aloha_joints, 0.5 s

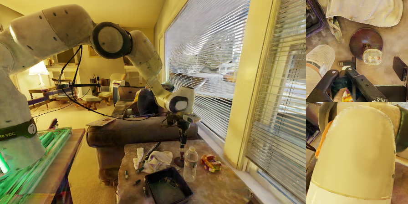R joints 6 64 4 -78 -6 141 33, 693 121 135, -1 1 -100, 33 94 0, 63. Camera 346 -469 579, 26 93 -27, 96 -26 2
[0.105, 1.117, 0.073, -1.367, -0.108, 2.469, 0.581, 0.71]

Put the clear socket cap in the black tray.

[0.111, 1.210, 0.068, -1.273, -0.109, 2.472, 0.586, 0.71]
